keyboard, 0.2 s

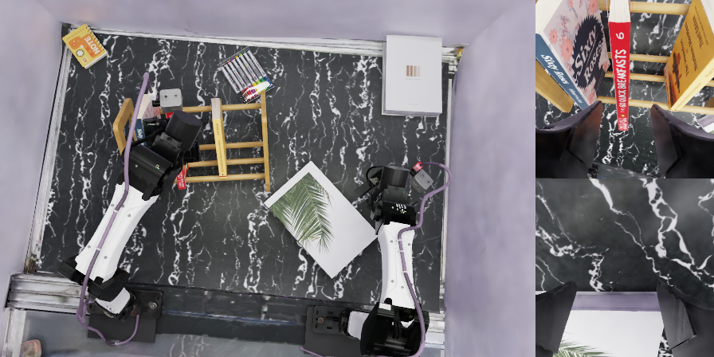R 290 1169 82, 28 93 25, 67 0 -75, 87. L -212 985 202, -13 84 53, 99 8 11, 54. Camera 1231, 0 99 13, 100 0 0

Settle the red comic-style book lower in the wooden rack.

R> a17 r3 w19 k6 q1 j7 x5 L> a3 f21 w12
